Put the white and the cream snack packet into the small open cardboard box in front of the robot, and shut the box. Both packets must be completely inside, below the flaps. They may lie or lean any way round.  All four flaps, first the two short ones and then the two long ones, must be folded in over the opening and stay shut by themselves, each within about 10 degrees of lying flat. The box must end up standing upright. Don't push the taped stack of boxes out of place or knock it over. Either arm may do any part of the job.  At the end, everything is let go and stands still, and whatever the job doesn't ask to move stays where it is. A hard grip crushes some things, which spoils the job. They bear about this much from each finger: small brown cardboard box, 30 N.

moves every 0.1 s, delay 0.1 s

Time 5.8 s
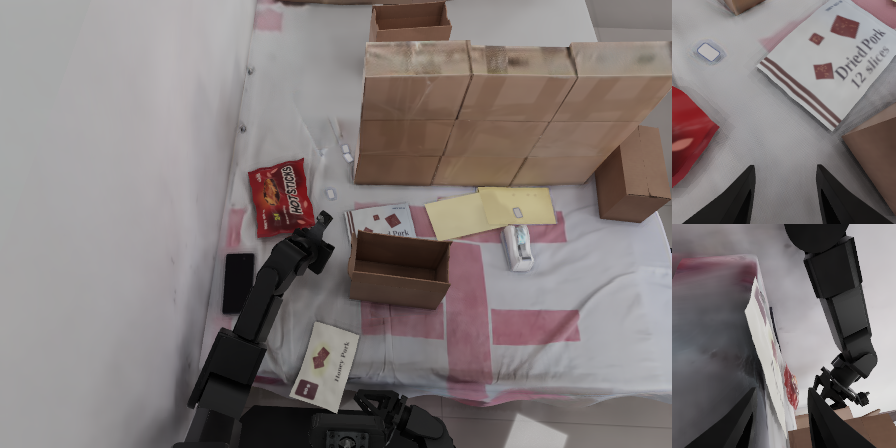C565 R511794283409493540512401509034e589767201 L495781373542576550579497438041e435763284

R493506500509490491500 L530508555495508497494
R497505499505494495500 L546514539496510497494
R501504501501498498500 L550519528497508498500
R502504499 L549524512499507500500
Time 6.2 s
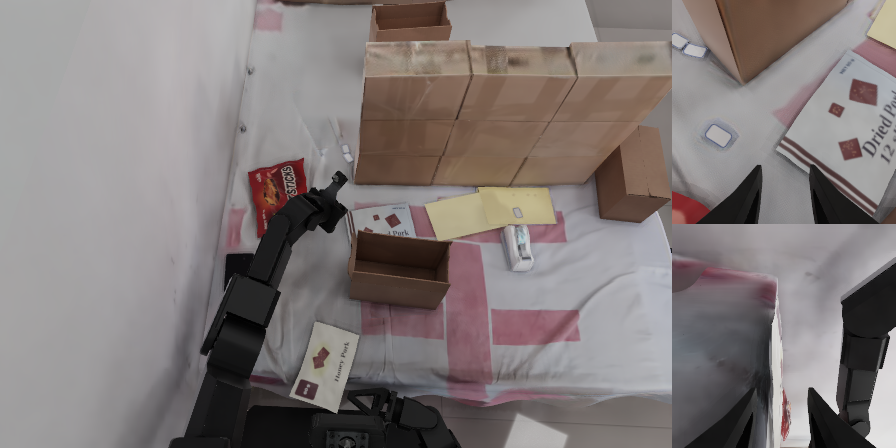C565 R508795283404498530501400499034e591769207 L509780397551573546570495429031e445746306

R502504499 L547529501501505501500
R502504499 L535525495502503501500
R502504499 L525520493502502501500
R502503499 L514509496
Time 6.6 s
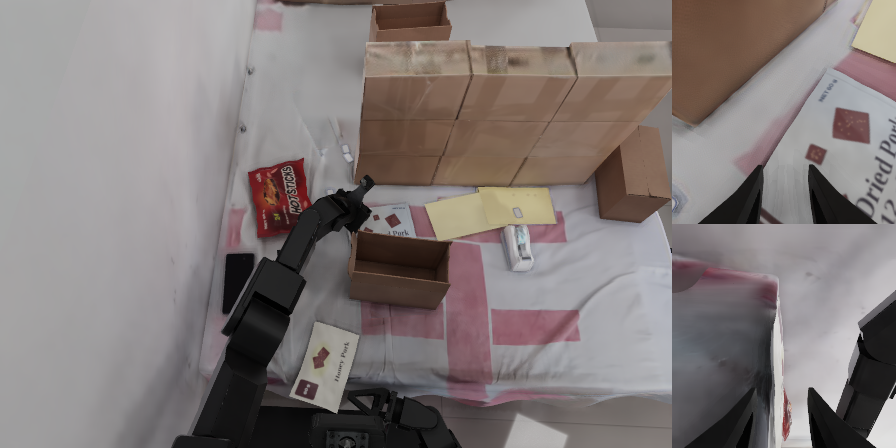C565 R508796283404499529501400499034e591768207 L521788397552572546567499425031e454739311

L509505495
L509501496
L509501496
L509501496
L508501497
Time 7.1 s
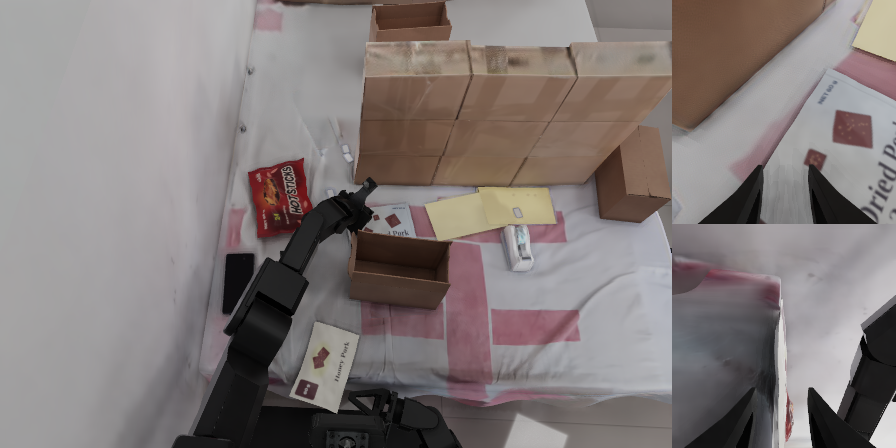C565 R509796283404499529500400499034e592768207 L522789397552571547566501425031e455739311

L506501497
L502502498
hold
hold
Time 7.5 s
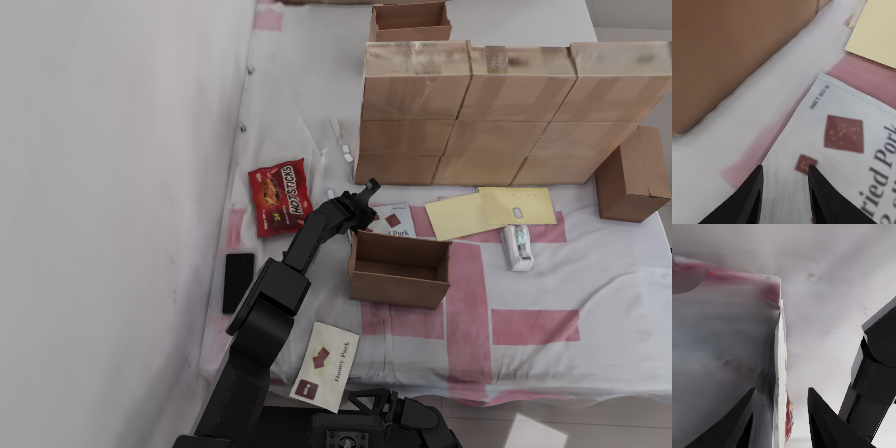C565 R509796283404499529500400499034e592768208 L524789397553571546566500425031e456739311

hold
hold
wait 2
R495500501
R491500502500499500500
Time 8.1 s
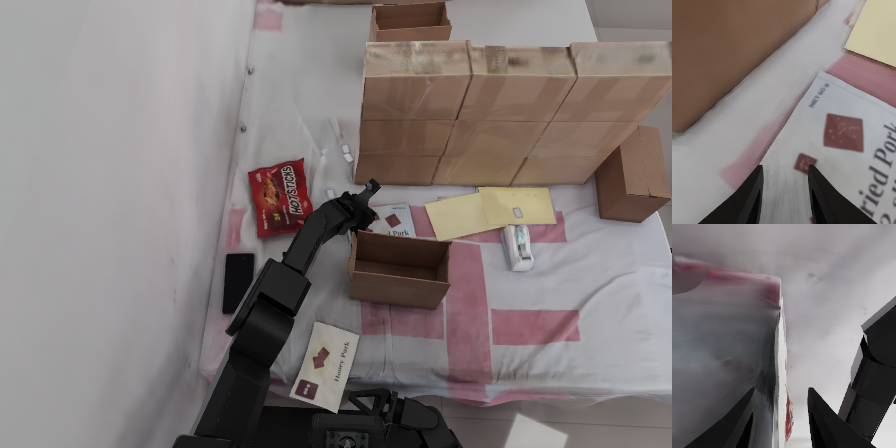C565 R508797283404500529500400499034e592768208 L524789397553571546566500425031e456739311

R483499504500498501500
R477499505500498501500
R478498504
R479496503499499503500
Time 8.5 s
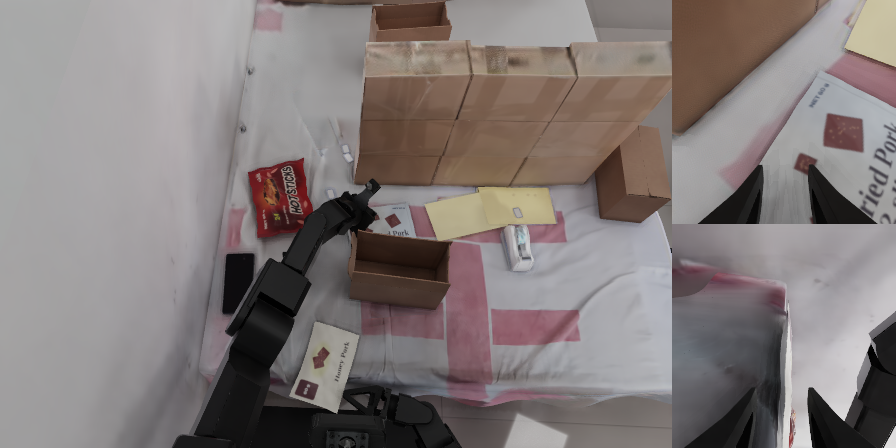C565 R504797284403502525498400499034e590770211 L524789397553571546566500425031e456739311

R487498501499499502466
R492498502500500502466
R494498501500501501480
R494499500
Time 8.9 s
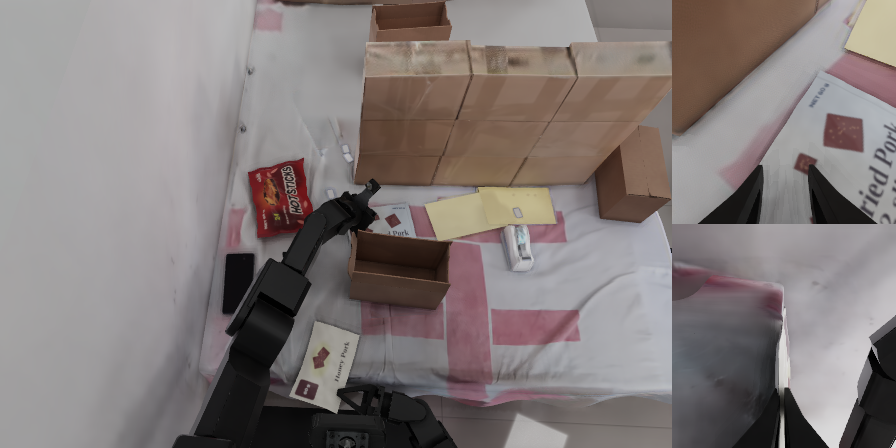C565 R502797285403501524499400499002e589771212 L524789397553571546566500425031e456739311

R494498500
R494498500
R496489500
R499481499499500501498
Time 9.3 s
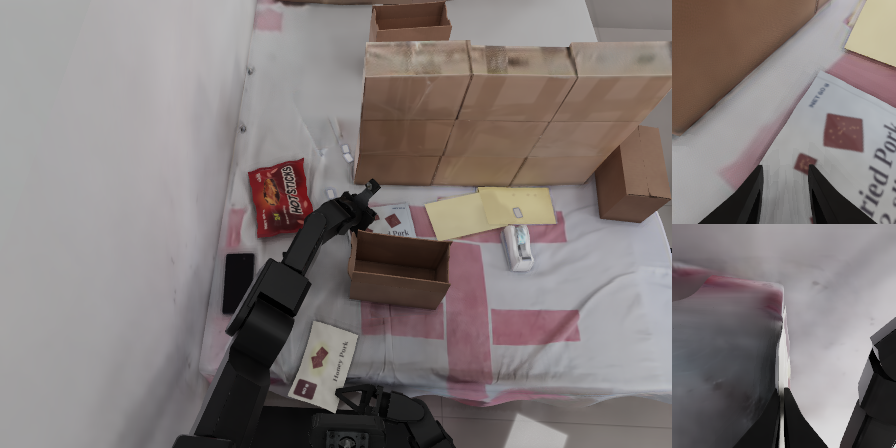C565 R501797285403501525499400499002e588771212 L524789397553571546566500425031e456739311

R503464500499499502498
R505448499500499503498
R512436497501498502498
R515431497499497503498
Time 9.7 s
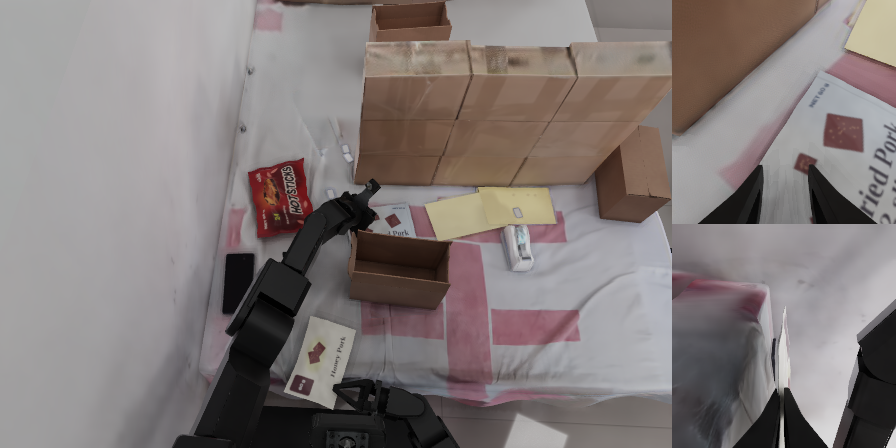C565 R500785286403502524499400505002e591770212 L524789397553571546566500425031e456739311

R520426500499496504498
R522426502498495504498
R528427506496494502498
R531427510496494502498
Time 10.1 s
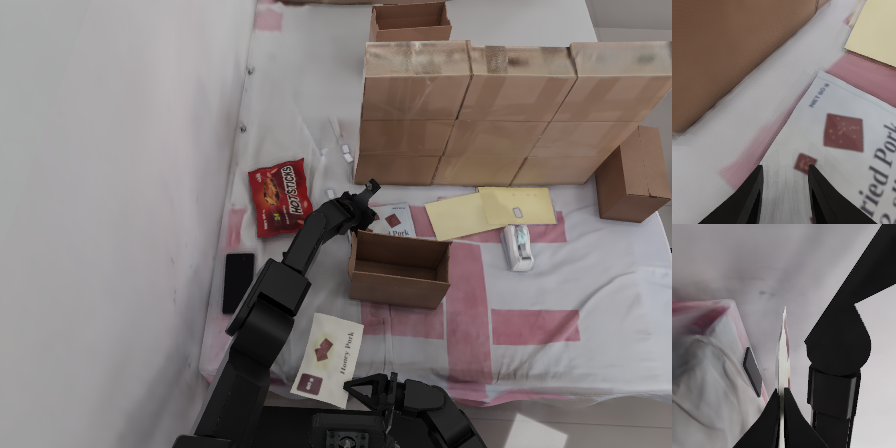C565 R506762284402499518504402518002e601765215 L524789397553571546566500425031e456739311

R533431513495494501498
R534436515492493500498
R535441522491493497498
R535444527490494494498
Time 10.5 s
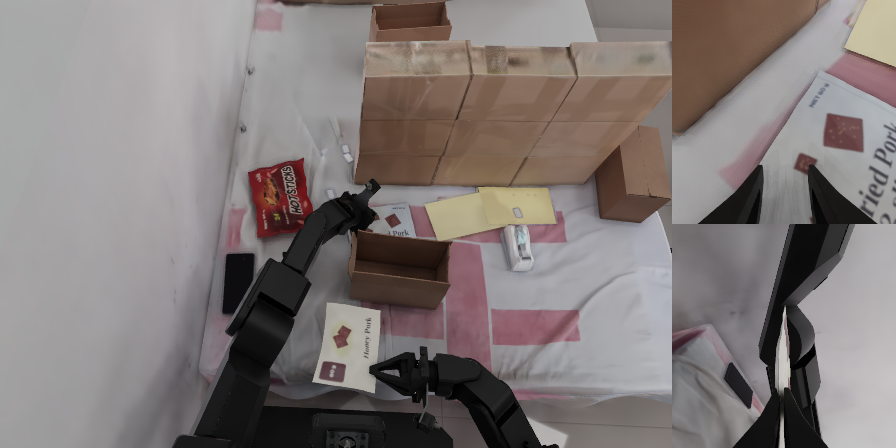C565 R518737289400498506505408538002e613757229 L524789397553571546566500425031e456739311

R534447535489496491498
R533452542487498489498
R529457552487501484498
R525459554486501480498
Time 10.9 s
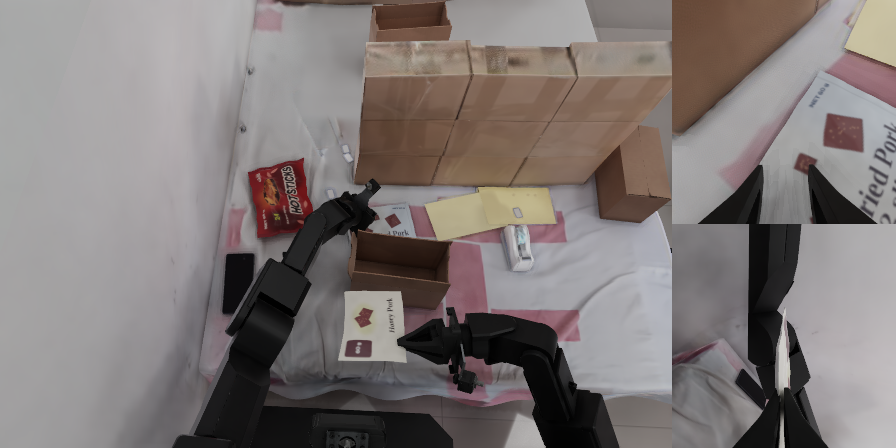C565 R529717298401510496489418557002e622742253 L524789397553571546566500425031e456739311

R517467553486503476498e527396557
R512474553488507472498e517390547
R505486544491510469498
R498491540494512470498
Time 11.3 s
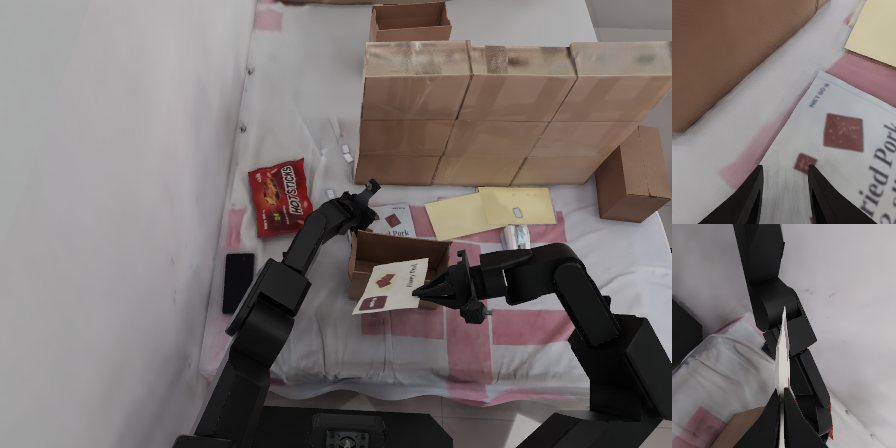C565 R534704316410542494467438571002e630705276 L524789397553571546566500425031e456739311

R494501528496513471498
R490505524500514471498
R482512512501513473498
R480515508503515474498
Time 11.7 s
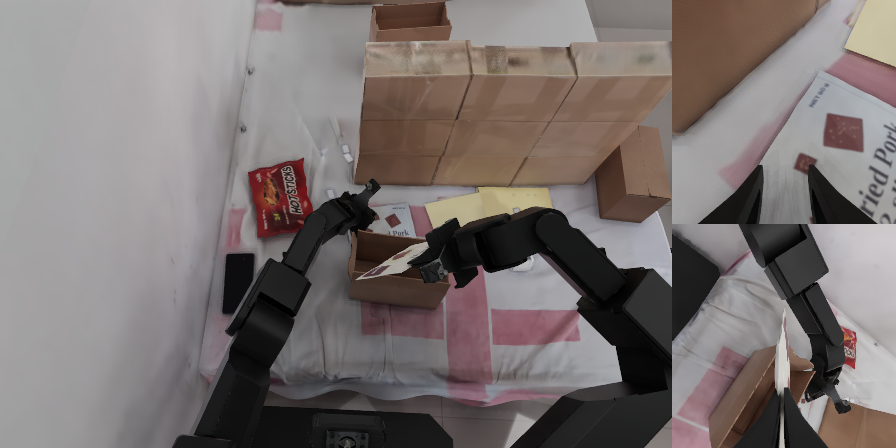C565 R532704329435575510463457583002e624675286 L524789397553571546566500425031e456739311

R482522500504517476498
R480524495506517478498
R481526492505518482498
R482526493506520485498
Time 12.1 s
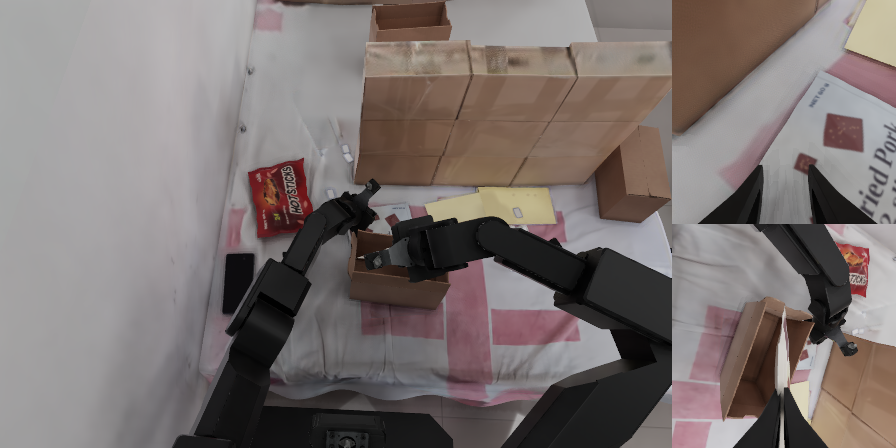C565 R527712336470590532480462590002e613663294 L524789397553571546566500425031e456739311

R486525496506520490498
R488523498506518493498
R494519500504515497498e475493513
R495519498502510499498e478489508
